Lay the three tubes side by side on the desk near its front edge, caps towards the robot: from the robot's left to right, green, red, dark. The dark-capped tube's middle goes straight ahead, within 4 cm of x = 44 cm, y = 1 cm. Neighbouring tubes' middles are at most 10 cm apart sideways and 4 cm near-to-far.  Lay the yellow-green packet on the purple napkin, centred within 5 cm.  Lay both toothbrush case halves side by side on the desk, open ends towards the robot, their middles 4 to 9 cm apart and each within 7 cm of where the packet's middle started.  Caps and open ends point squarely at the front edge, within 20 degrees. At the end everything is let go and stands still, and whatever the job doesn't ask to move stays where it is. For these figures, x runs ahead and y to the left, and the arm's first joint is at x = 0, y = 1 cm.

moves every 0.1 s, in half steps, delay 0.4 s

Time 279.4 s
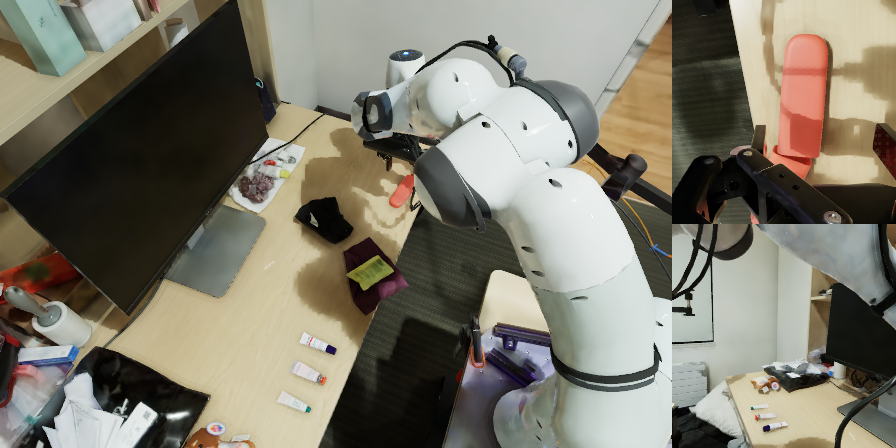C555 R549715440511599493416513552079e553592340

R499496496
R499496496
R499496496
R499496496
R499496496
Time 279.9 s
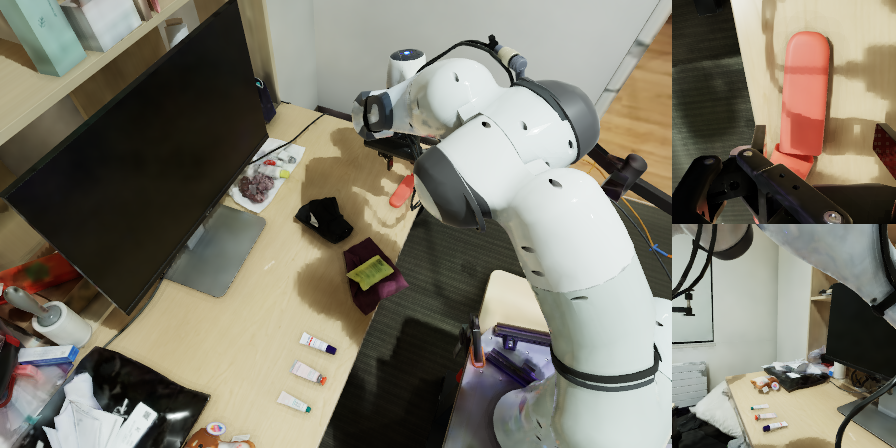C555 R549715440511599493416513553079e553592340

R501498496
R501500496
R503500496
R503502496
R504516489500504500500
R504530480500506500500
R504548478502508500500
R503562484504506501500
R503566496506504501500
R501568504506502501500
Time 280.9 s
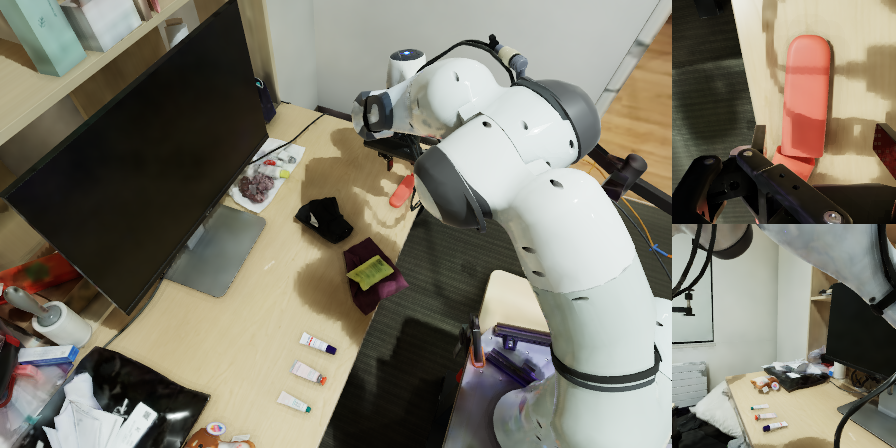C555 R549715439511599492417514554079e553592340

R500562512506500501500
R499556516506500501500
R498542520506500501500
R498530522506500503500
R497522524506500503500
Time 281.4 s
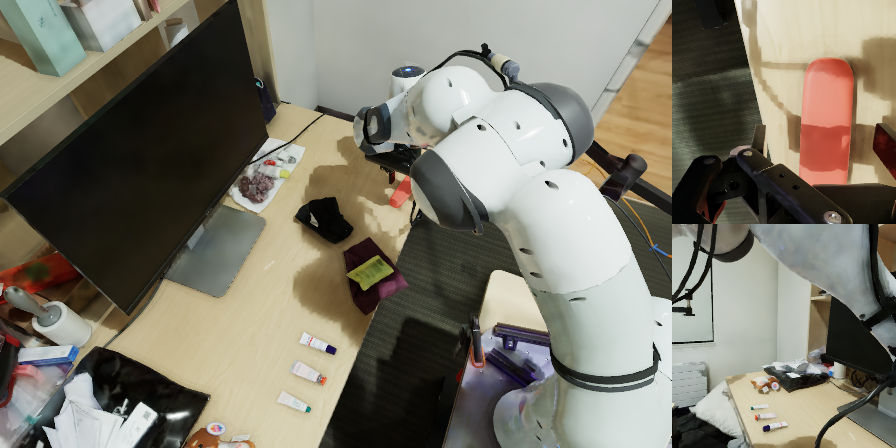C555 R550723434511599490419515556079e552593340

R495520524506500503500
R497518524506500503460
R497518524506500503460
R498518522506500503460
R497514518504498501460
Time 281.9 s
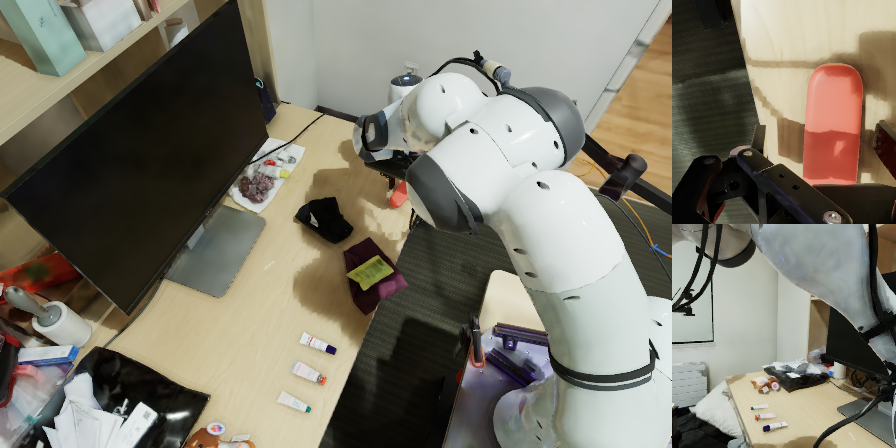C555 R551727433512599490419515557079e551595341

R498510512502498500460
R497504506500498500460
R500502502500498500461
R500502500500498500461
R500502498498498500461
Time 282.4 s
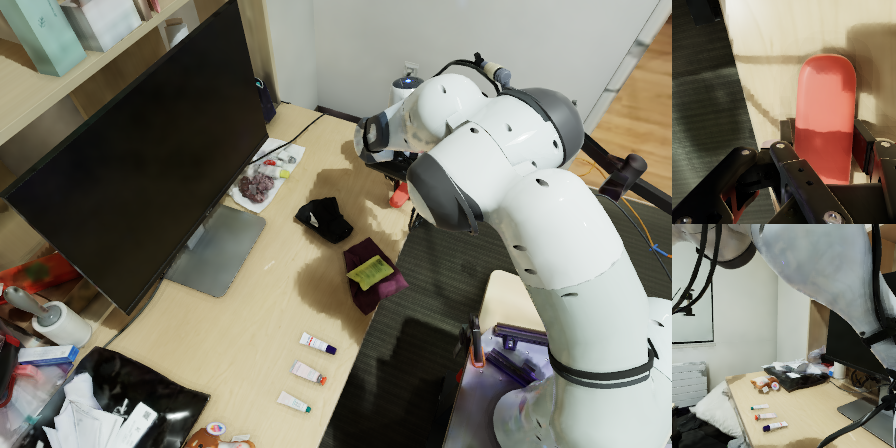C555 R550729435510599492419513557042e551596342

hold
R500502498
R501502496
R501502496
R498482491
R494462489
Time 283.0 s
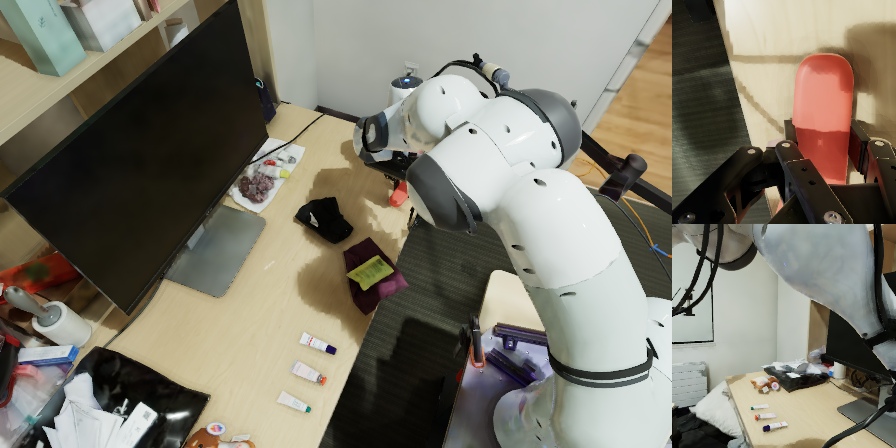C555 R550729436510599493419512557039e551597342

R490430488
R485398485
R487402483
R494420480
R502446478
R511468476499504496490
R515476476499504494490
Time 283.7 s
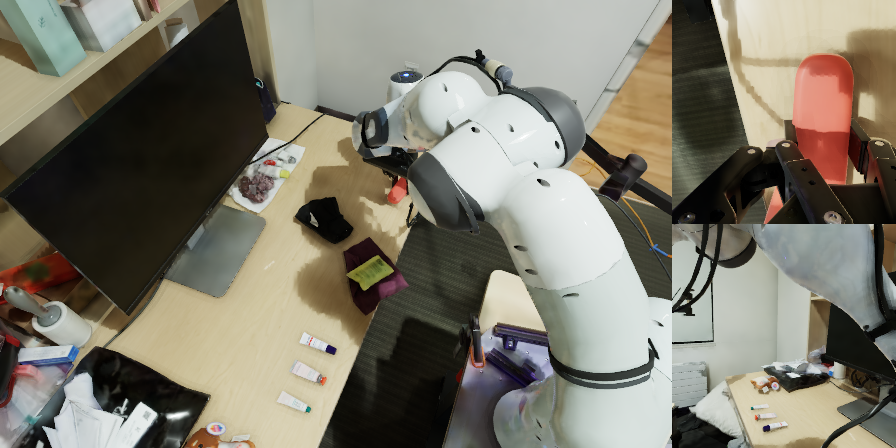C555 R548723437509599493418511556039e552595341

R510478478
R503480482
R500484490
R499492496
hold
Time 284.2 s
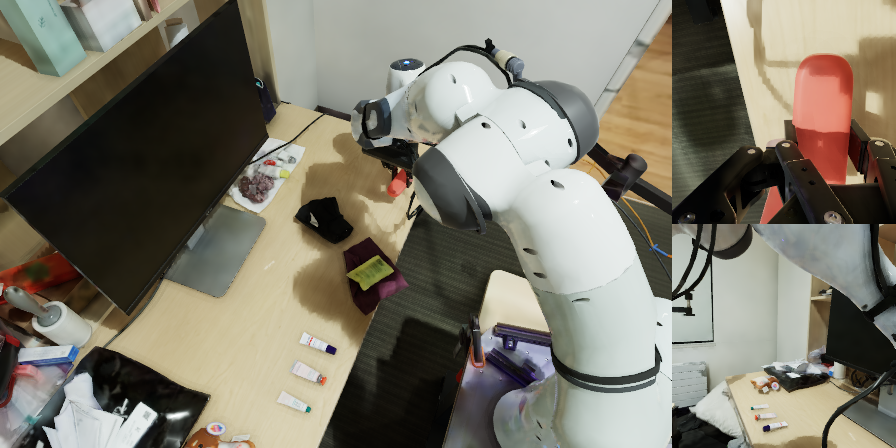C555 R548718436510599493418512556039e552591339

R502502502
R501504504
R499504504
R499504506
R499504506
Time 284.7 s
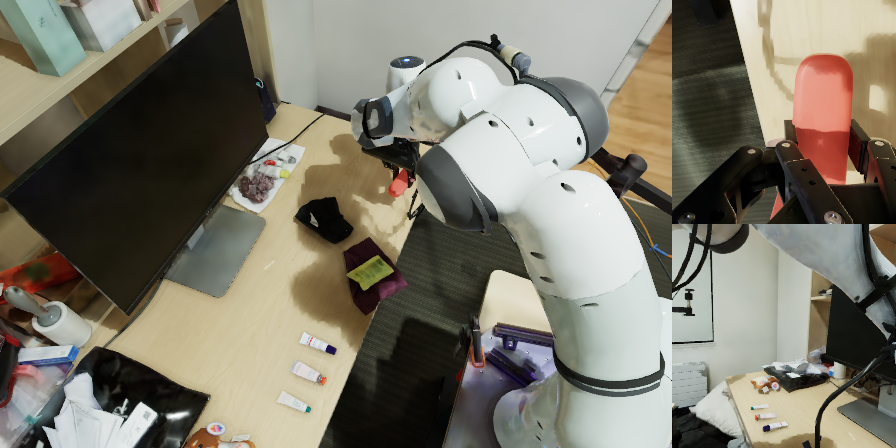C555 R548715434510599493419513557039e552589337

R499504506
R499504506
R499504506
R499504506
R499504506
R499504506
R499504506
R499504506
R499502506
R499502504
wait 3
R486492487
